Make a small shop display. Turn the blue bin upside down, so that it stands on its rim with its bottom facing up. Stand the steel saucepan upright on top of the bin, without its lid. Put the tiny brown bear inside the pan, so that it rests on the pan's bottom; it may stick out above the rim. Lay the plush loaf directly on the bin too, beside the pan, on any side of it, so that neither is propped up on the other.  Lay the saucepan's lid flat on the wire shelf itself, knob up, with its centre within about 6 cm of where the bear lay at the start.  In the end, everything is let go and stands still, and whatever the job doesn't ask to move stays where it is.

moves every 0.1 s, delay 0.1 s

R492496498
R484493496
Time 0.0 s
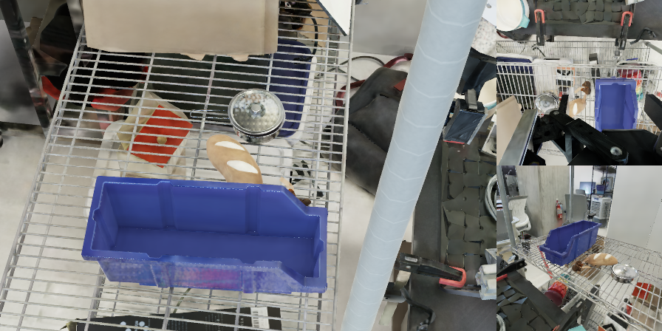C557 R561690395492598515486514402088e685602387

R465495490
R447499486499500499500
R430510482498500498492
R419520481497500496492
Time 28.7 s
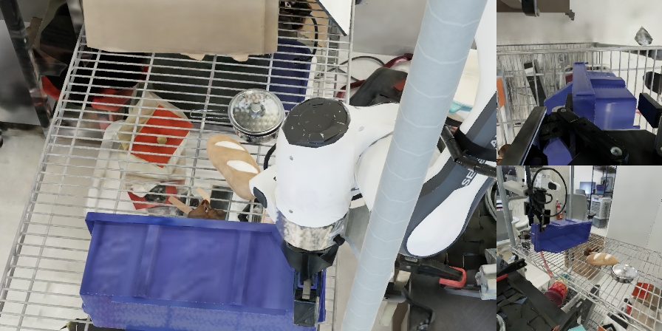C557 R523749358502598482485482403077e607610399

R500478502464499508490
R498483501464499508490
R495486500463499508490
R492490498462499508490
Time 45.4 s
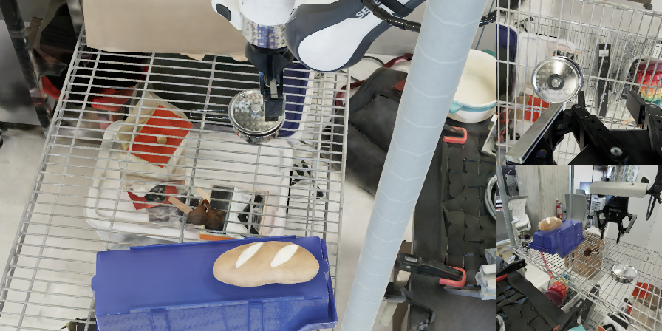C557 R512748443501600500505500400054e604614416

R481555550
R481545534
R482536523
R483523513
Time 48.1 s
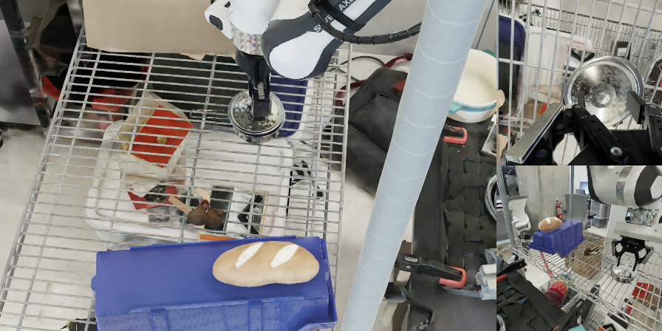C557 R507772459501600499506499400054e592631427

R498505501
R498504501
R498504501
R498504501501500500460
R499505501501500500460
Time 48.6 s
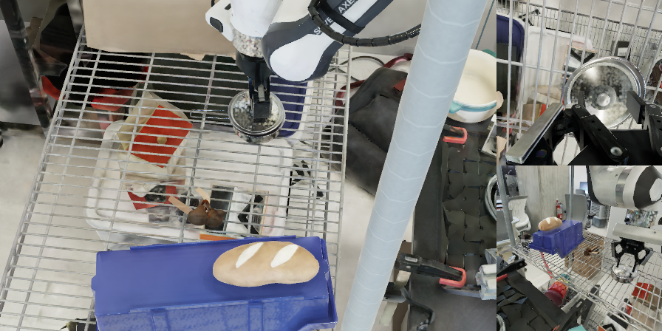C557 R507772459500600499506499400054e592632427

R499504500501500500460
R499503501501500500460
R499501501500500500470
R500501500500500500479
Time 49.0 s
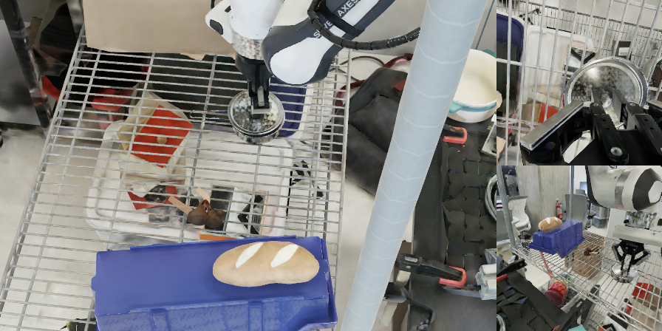C557 R507774459500600500507500400019e591632427

R500501500500500500484
R500500500500500500484
R500490500500500500484
R500480500
R501470499
R503462498
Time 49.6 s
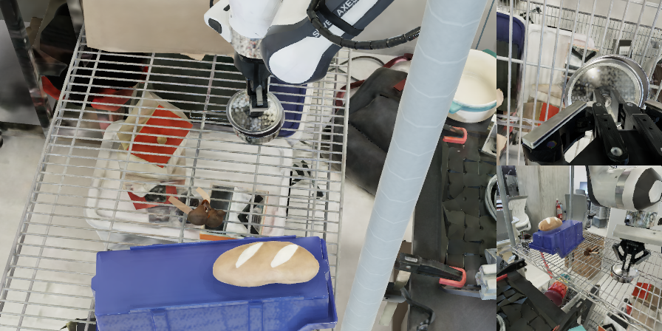C557 R506773459499600500507500400016e592632426

R510459482
R516461466
R526471440
R535480421
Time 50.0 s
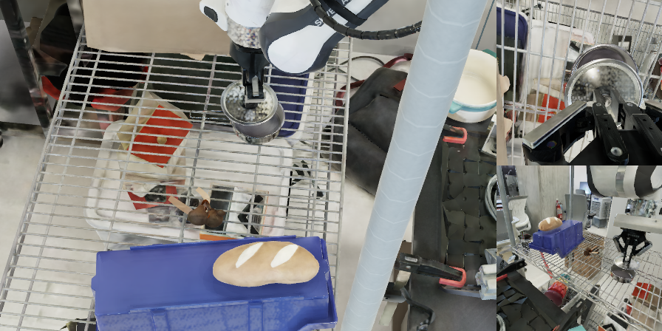C557 R504765456498600500507500400016e594628424

R539492413
R540500414
R538508427
R535512439
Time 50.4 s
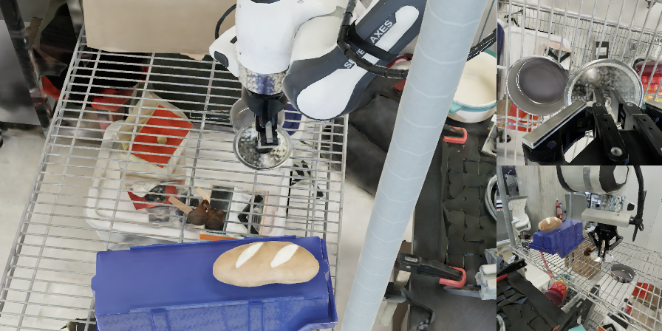C557 R511765431500600499507499400016e596622415

R529516455
R524518466
R518520480
R513523489
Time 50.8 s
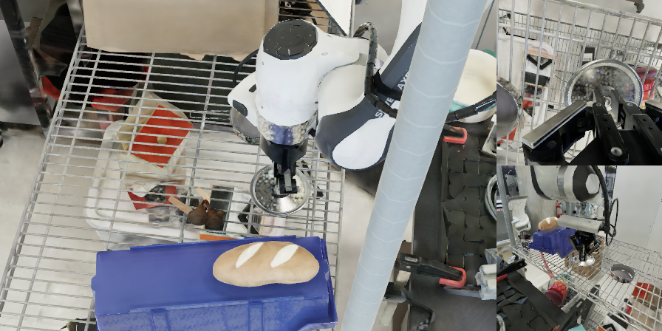C557 R517772416500600499507499400016e595621410

R509522496
R506521500
R504512501
R502505501
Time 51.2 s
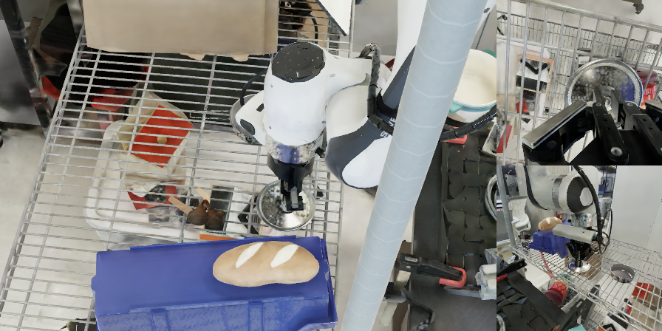C557 R519779414500600499507499400016e592624409

hold
R500497501
R500498501501500500524
R500499501501500500524
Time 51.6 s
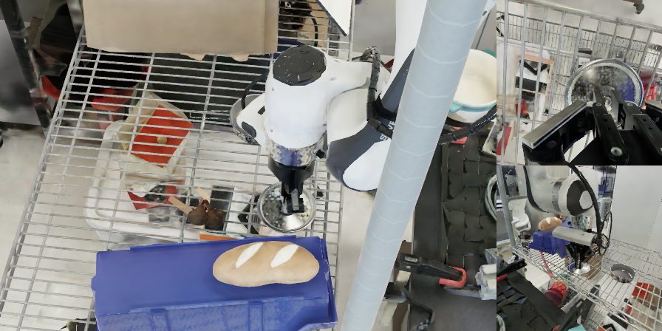C557 R520780414500600499507499400016e591625410

R500499500501500500524
R501499500500500500515
R501499500500500500506
hold
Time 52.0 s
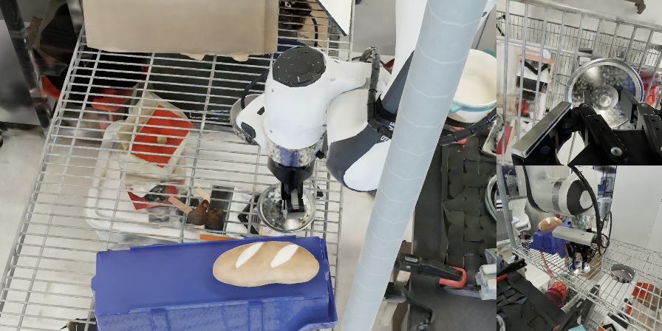C557 R519780414500600500507500400041e591625409

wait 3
R501491500
R501483500
R499473505
R499464510501500500500
R497457527504498499500
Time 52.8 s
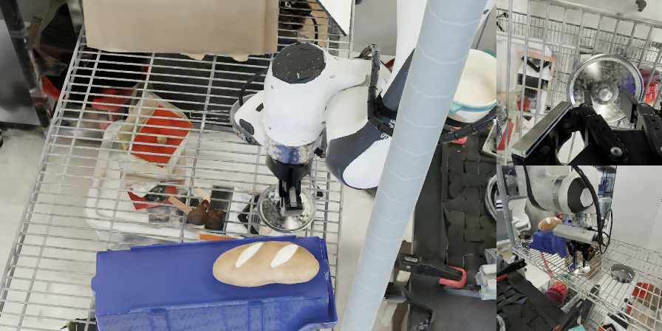C557 R518778415499600500507500400041e592624409

R495453541506497499500
R490460558508495498500
R486469568509494498500
R485485567508494498500
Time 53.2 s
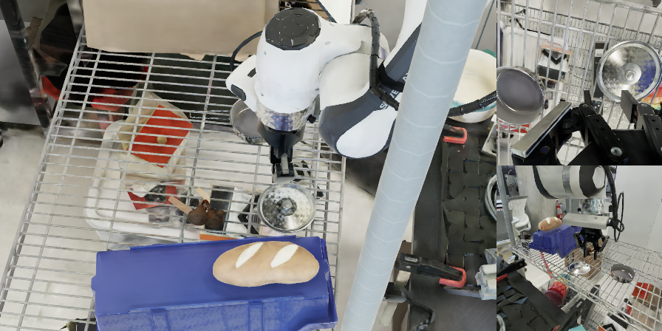C557 R514767427497600507509507401041e596620410

R486499562507494498500
R489510545504495498500
R491518532501496497500
R493516516500497497500
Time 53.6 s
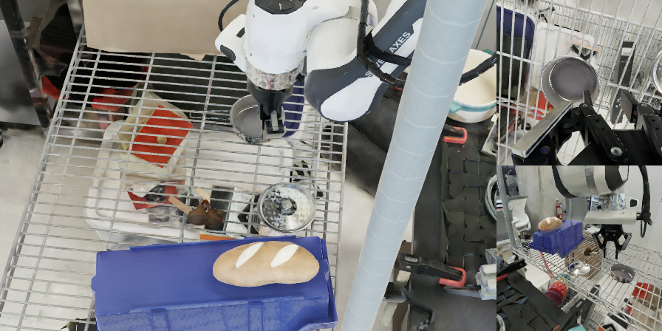C557 R510764445496599514512515402041e596621413

R495511508499498498500
R497506503499498498500
R498502501
hold
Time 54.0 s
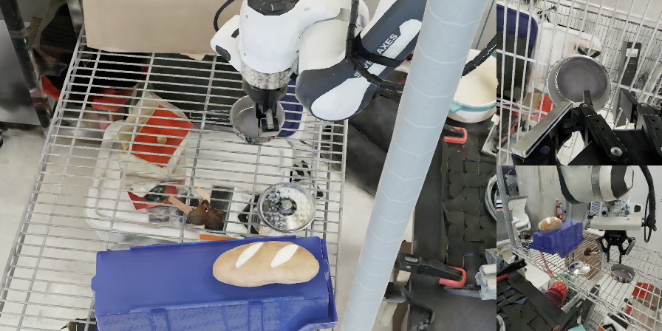C557 R509767448497599515512515402041e593624415

R500500500499498498500
hold
hold
hold
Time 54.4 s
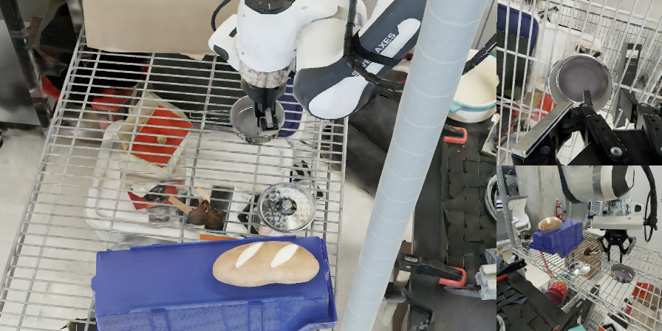C557 R508767448498599515514515402041e593624415

hold
hold
hold
hold
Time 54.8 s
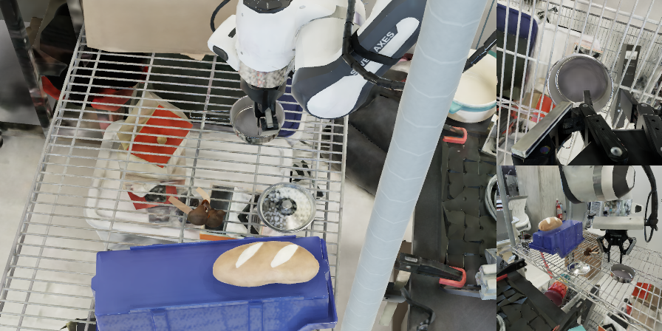C557 R509767448498599514514514402041e593624415

hold
hold
hold
R500509497
R499518493
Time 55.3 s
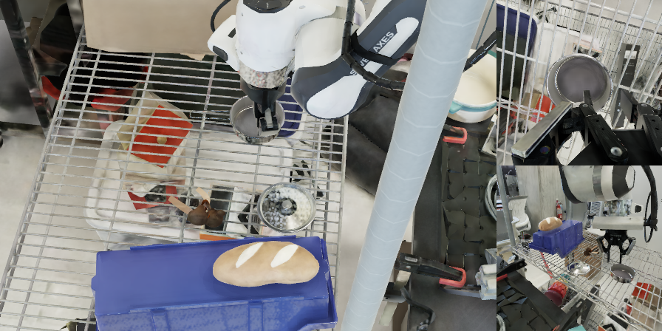C557 R509767448498599514514514402041e593625415

R498528493
R497534494
R494532497
R494528499
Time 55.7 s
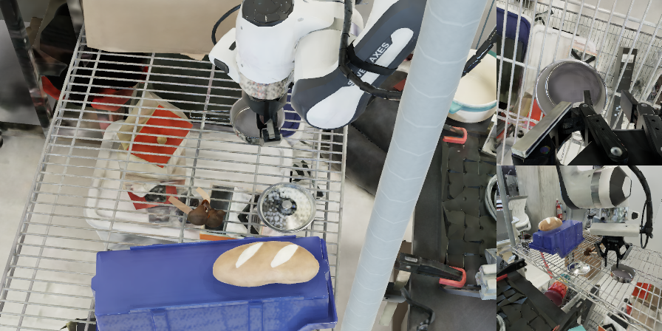C557 R510774446500599513515512402041e591628416

R493517500502501503500
R493509501502501503500
R494502501502501503500
R494499501502501503500
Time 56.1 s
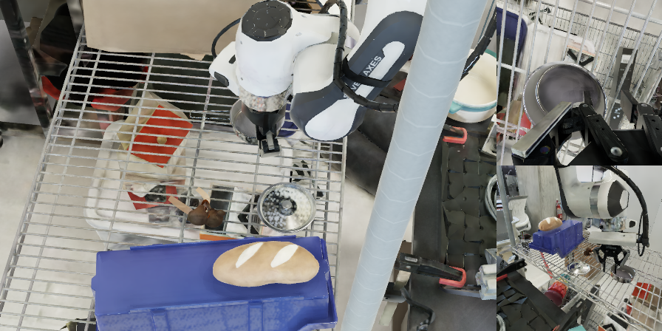C557 R510780446500599512516512402041e588632417

R495500501502501503460
R496501501502501502460
R498501501502501502463
R500502501502501501473
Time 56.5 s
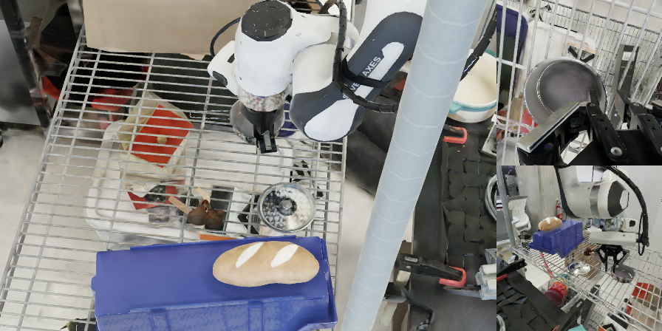C557 R508780446499599512515512402027e588632416

R500501502502501501483
R501501502501500500493
R501501501
hold
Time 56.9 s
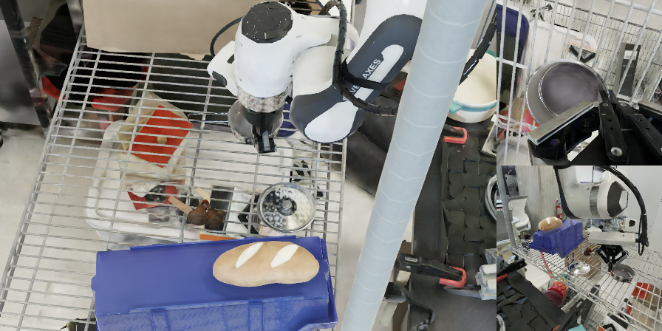C557 R508780446498599513514513402004e587632416

hold
hold
hold
hold
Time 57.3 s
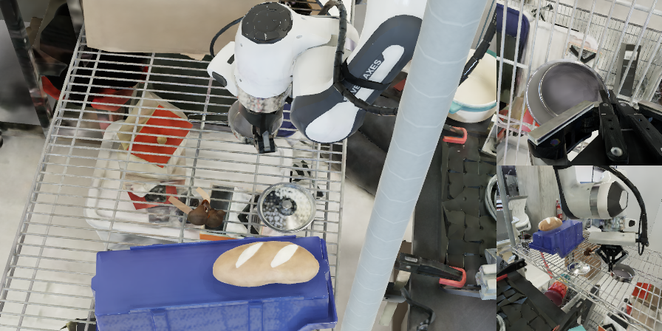C557 R508780446498599514515514402004e587632416

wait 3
R501490500
R501479500
R499463494
R497447487
R492431470
R490422454
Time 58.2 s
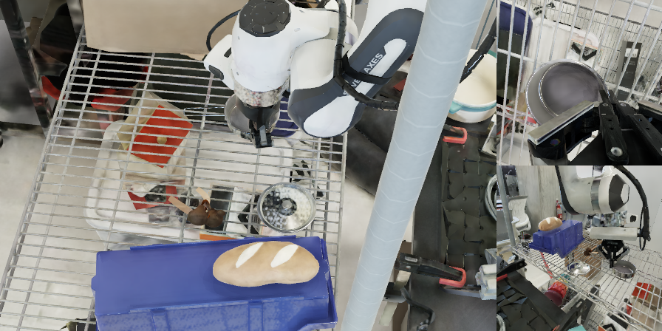C557 R506774446497599514514515402004e589629414

R486423437
R485428427
R483439421
R480448420
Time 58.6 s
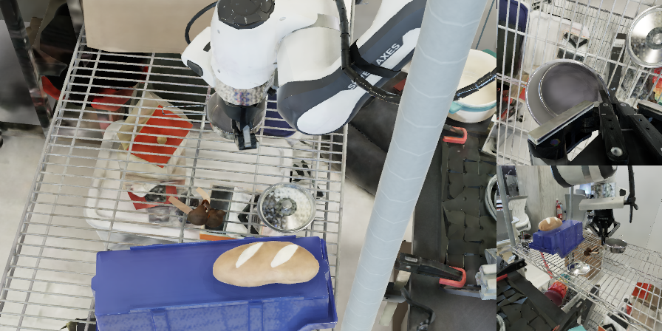C557 R499754429497599515515515402004e595620407

R476457419
R473462419
R471468418
R469472417
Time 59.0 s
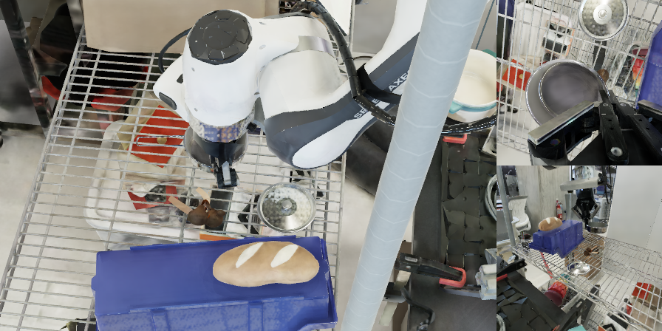C557 R491743405497599515515515402004e596618399

R467479417
R465485416
R465492422
R466496427
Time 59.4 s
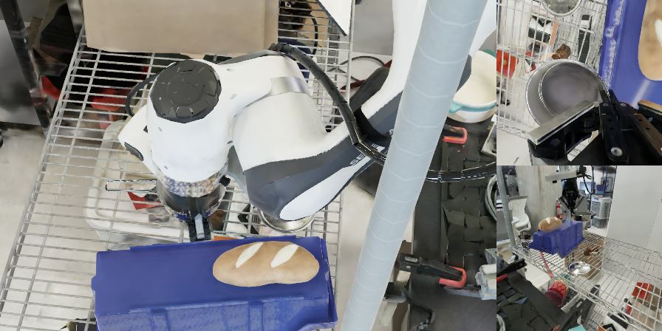C557 R483736381497599515515516402004e593622391

R470501437
R472504445
R479509459
R484514470
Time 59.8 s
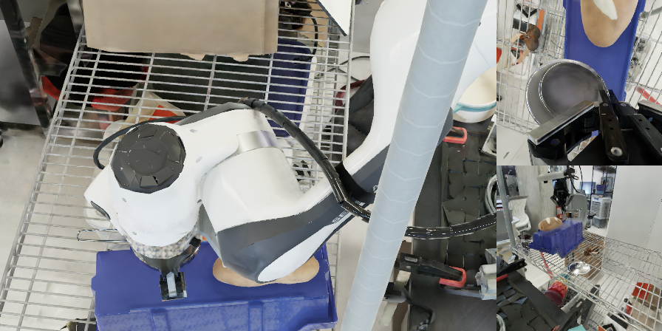C557 R476737363497599515515516402004e587631384

R489517482
R493517489
R496515493
R497513494
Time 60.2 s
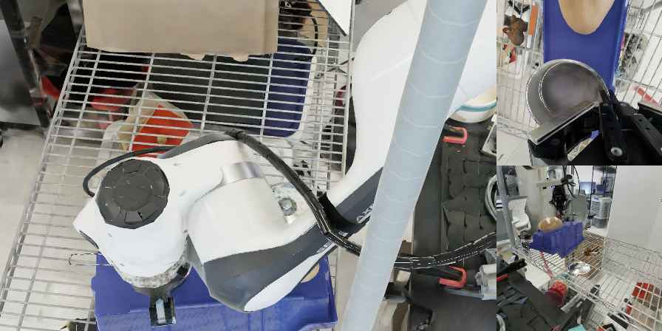C557 R473744358498599515515515402004e583638382

R497506493
R496501493
R496499493
R497499493
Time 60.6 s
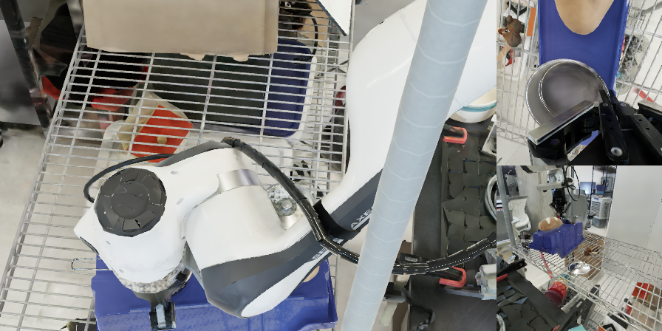C557 R473746358499599515514515402004e582640381

R497499494
R497499494
R498500494499500500536
R499500494499500500536
R500500495499500500533
R501499497499500500524
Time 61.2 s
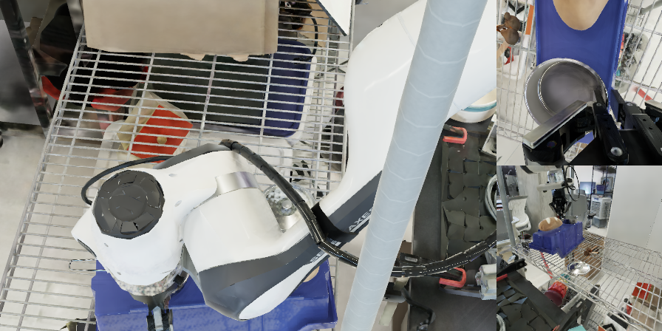C557 R472747357498599515515515402021e582641381

R501498499499501500515
R501498500499501500505
hold
hold
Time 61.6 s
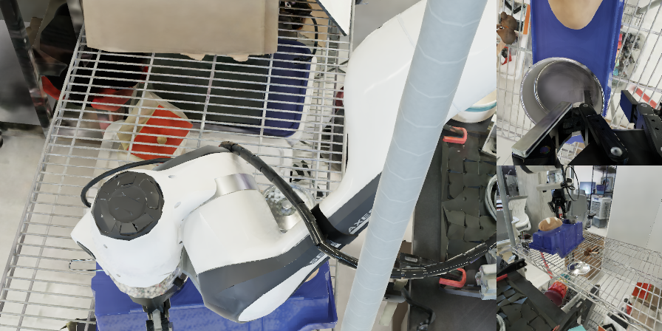C557 R472747356498599514514514402040e582641381

R501499502
R501499502
R501499502
R501499502
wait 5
R502488498
R502478497
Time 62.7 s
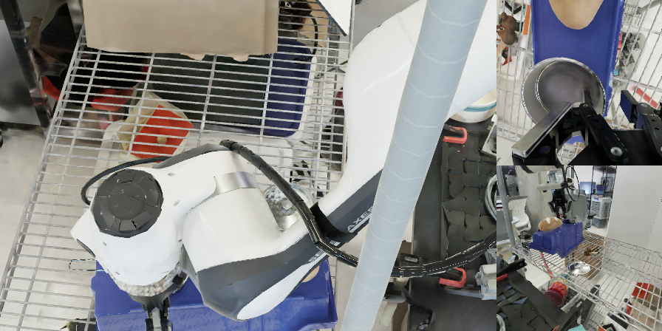C557 R472747357498599514514514402040e582641381

R503469498
R505463500
R510457513
R513452524500501497500
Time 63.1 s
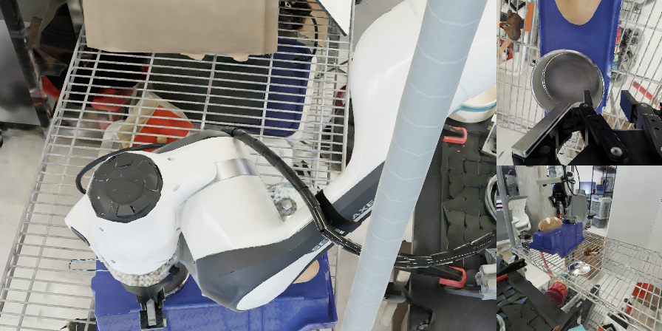C557 R471738356496599513513514402040e584637382

R518460546498502497506
R523469563497502497506
R527492576496503496514
R529511580495504497509
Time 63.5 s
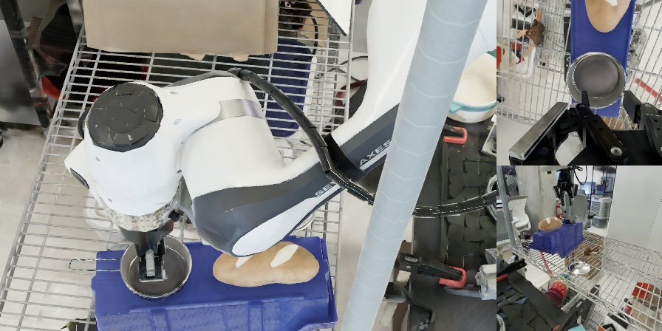C557 R472727366497599512509512401046e587630386

R528533575494504498514
R526547569493504499507
R523559559494504499507
R520565551494504499500
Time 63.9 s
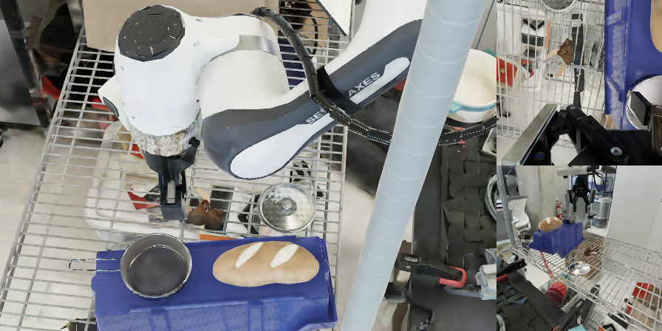C557 R479735393500600506501506400063e590625397

R515570540495503500500
R510574533496502500500
R505568523
R501561515
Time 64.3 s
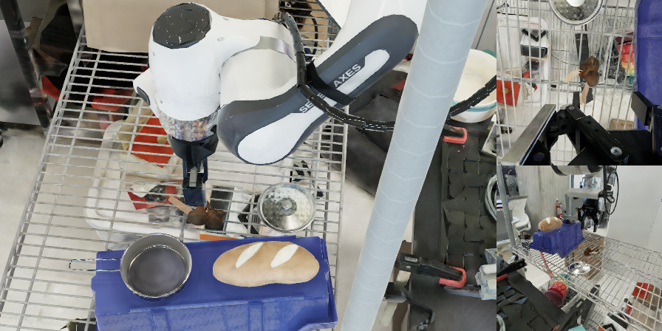C557 R485754407500600501495501400064e588628404

R497544507
R495530503499497501500
R493516501499497501500
R492507501500497501500
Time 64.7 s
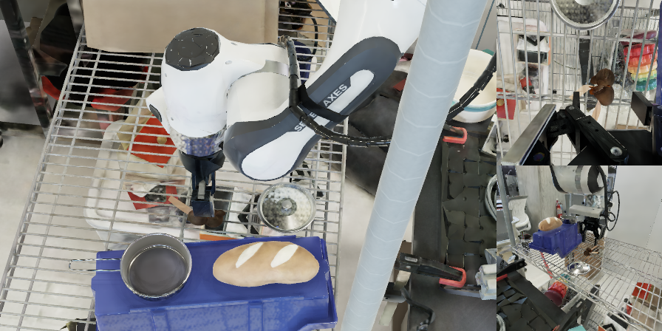C557 R487767410501600500494500400064e584634406

R493503501
R493503501
R493503501
R494503501
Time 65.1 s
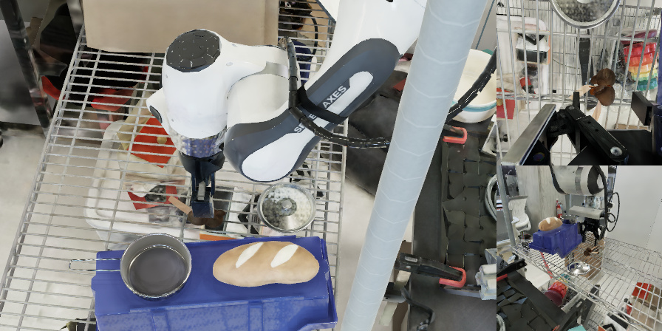C557 R486768410500600500495500400064e584635406

R494504501
R496504500
R497504500
R498503500
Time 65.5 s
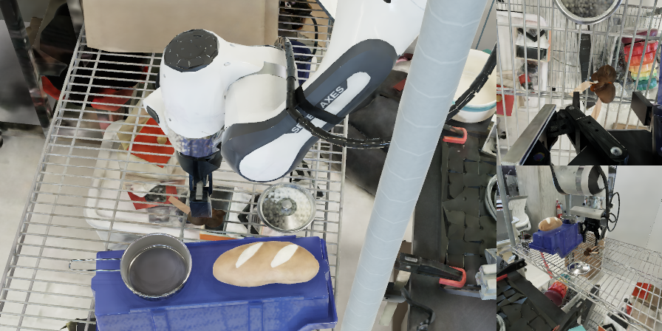C557 R485768410500600500497500400064e583635406

hold
hold
hold
R502498499
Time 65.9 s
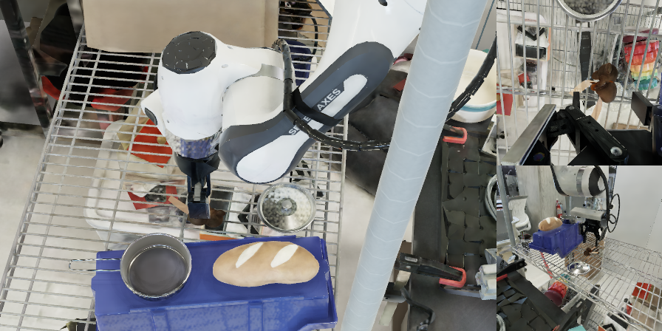C557 R484769410499600500497500400064e583637406

R502499499
R502499500
R502499500
R502499500
R502499500
R503508498500497499500
R503517495500493499500
R503527495500493499500
R501533496500494500500
R498532498500496501500
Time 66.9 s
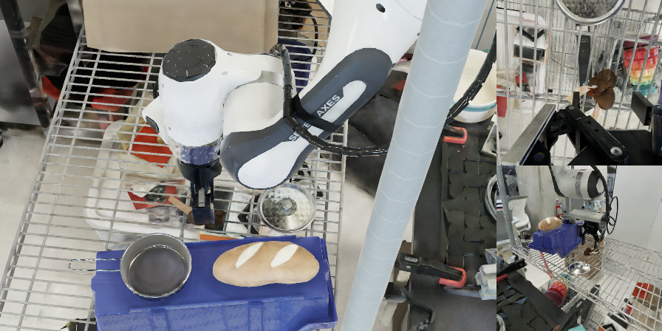C557 R486772409502600500501500400064e582638406

R494528500500497502500
R492519501500498502500
R491511502500499503500
R491505502501499503500
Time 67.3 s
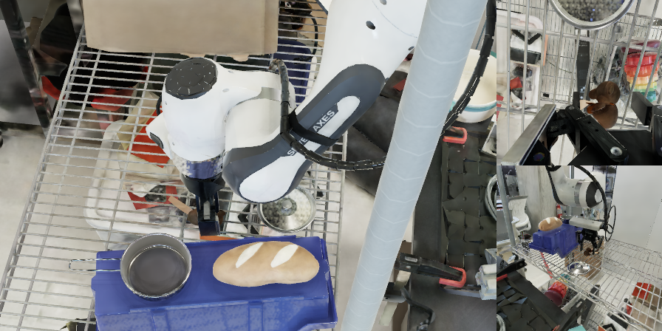C557 R487780408503600499503499400064e580642406

R492502502501499503500
R493503502501499503460
R494504502501499503460
R495504501501499502460
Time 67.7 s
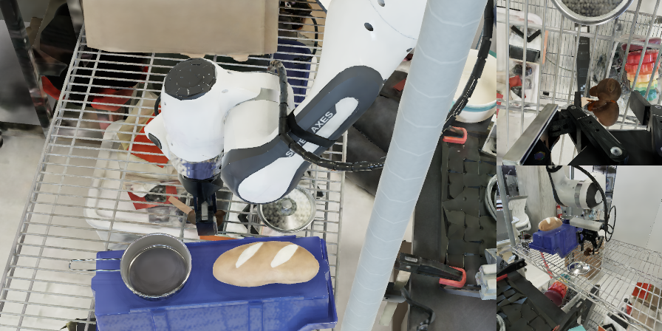C557 R486780409502600499503499400061e580643406

R497504501500499501460
R498502501500499501460
R498502501500499501469
R499502501500499501471
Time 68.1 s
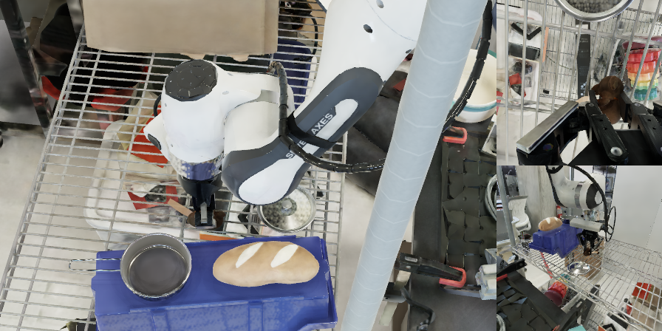C557 R485780409501600500504500400029e579644406

R499502501500500500471
R499502501500500500471
R500501500
hold
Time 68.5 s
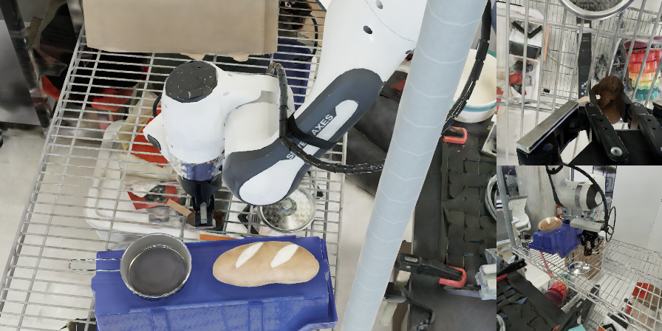C557 R485781409500600500505500400029e579644406

hold
hold
hold
hold
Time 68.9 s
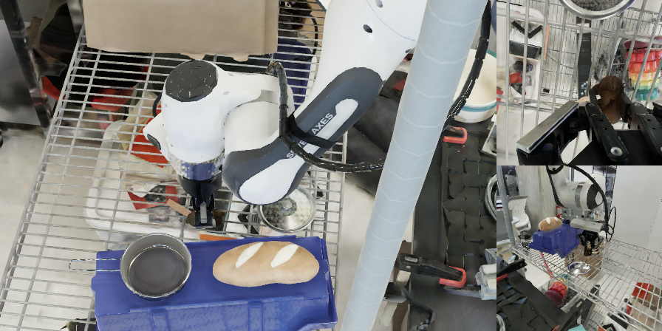C557 R485781409500600500505500400029e579644407

hold
R500490499
R500480500
R500460497
R501441495
R502421489500502499490
R504408484500503498490
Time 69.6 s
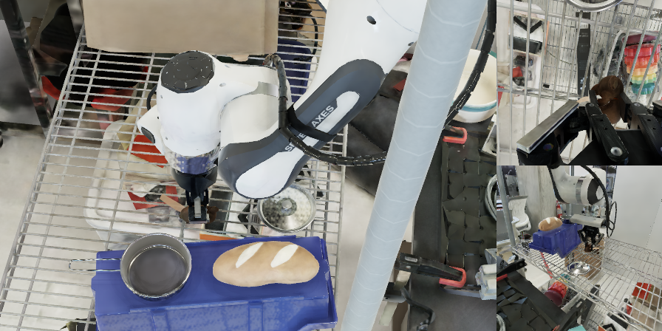C557 R483776408499600500505500400029e580642407

R504405475500504498490
R505408467500504497490
R502417456500505497490
R498426447500505497490
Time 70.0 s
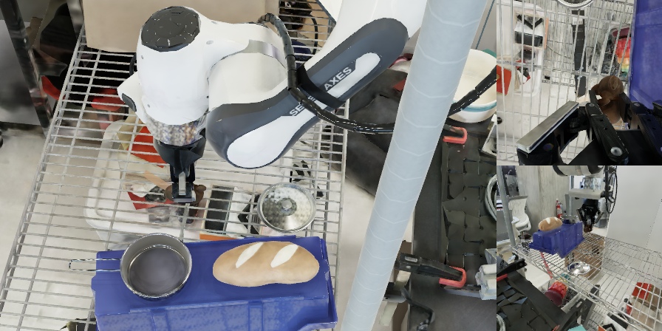C557 R479748402498600500503500400029e587630404

R492442436500505497490
R487455429499504498490
R485478431499504498490
R484497437499503498490
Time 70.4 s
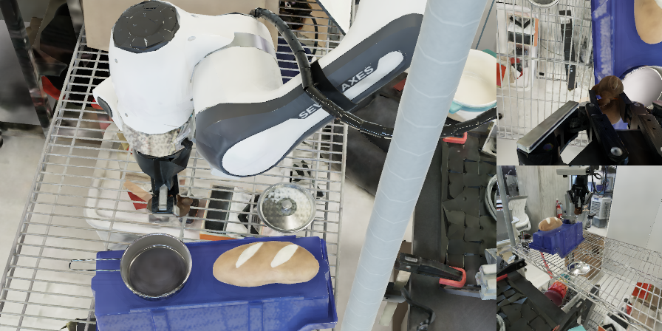C557 R475732387498600500500500400029e590626398

R487513455499503497490
R489521470500502497490
R493516485
R495507494
